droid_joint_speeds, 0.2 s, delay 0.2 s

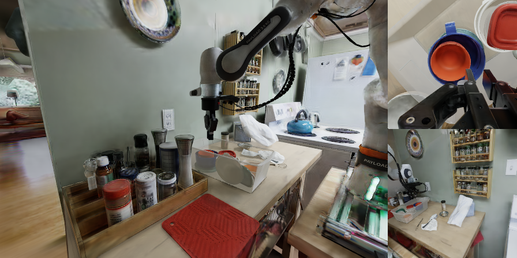R joints 20 11 10 -123 -3 134 -28, 488 281 155, 0 0 -100, -85 52 1, 18. Camera 32 756 326, 75 -63 -20, -64 -76 -1

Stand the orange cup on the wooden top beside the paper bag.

[0.07, 0.17, -0.04, -0.08, -0.18, 0.29, 0.15, 0.80]
